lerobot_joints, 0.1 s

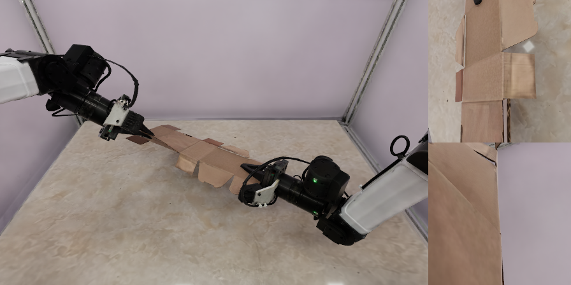R joints 41 108 31 76 -12 -74, 319 -76 151, 60 80 -3, 25 -15 96, 1. L joints -19 98 91 -56 44 102, 338 160 246, 7 -76 -65, -72 41 -56, 0. Camera -86 4 580, 76 0 -65, 0 -100 0
{"right_j1.pos": 41.1, "right_j2.pos": 107.9, "right_j3.pos": 30.5, "right_j4.pos": 75.8, "right_j5.pos": -11.9, "right_j6.pos": -73.9, "right_grip.pos": 1, "left_j1.pos": -19.2, "left_j2.pos": 98.3, "left_j3.pos": 90.6, "left_j4.pos": -55.7, "left_j5.pos": 43.8, "left_j6.pos": 102.1, "left_grip.pos": 0}

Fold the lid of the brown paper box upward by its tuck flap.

{"right_j1.pos": 41.0, "right_j2.pos": 108.1, "right_j3.pos": 30.5, "right_j4.pos": 74.6, "right_j5.pos": -11.9, "right_j6.pos": -74.0, "right_grip.pos": 0, "left_j1.pos": -19.2, "left_j2.pos": 98.2, "left_j3.pos": 90.5, "left_j4.pos": -55.9, "left_j5.pos": 43.4, "left_j6.pos": 102.3, "left_grip.pos": 0}
